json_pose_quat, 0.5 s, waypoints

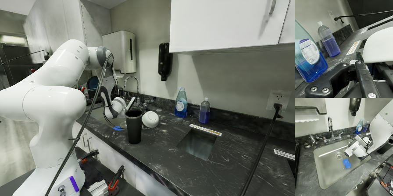R 561 -53 58, 19 -98 10, -88 -22 -43, 15. Camera -101 -460 400, 79 54 -27, 56 -83 -1
{"arm": {"position": [0.561, -0.053, 0.058], "rotation": [0.333, 0.411, -0.530, 0.663], "gripper": 0.015}}

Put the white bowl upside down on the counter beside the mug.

{"arm": {"position": [0.560, -0.048, 0.045], "rotation": [0.348, 0.483, -0.531, 0.603], "gripper": 0.020}}
